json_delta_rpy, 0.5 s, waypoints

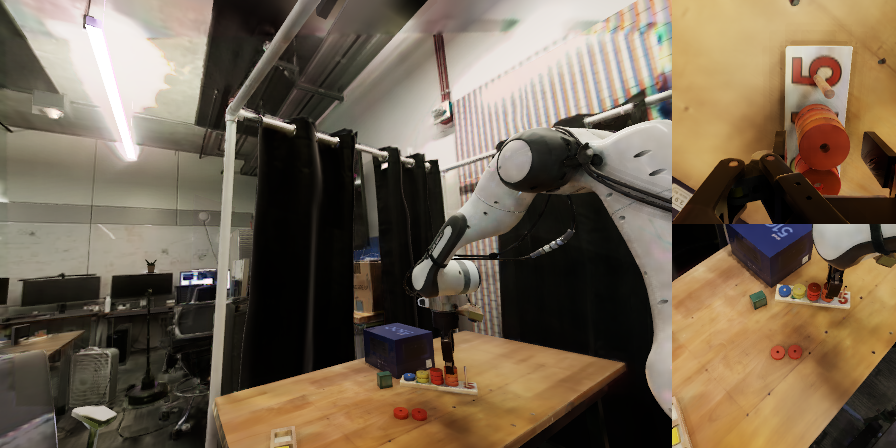R 572 -131 58, 0 0 -100, -68 74 0, 54. Camera -84 503 379, 90 -40 14, -40 -92 -5

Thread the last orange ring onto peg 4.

{"arm": {"position": {"x": -2.1, "y": 0.3, "z": 16.6}, "rotation": {"roll": 0.0, "pitch": -0.1, "yaw": 0.0}, "grip": 0.65}}
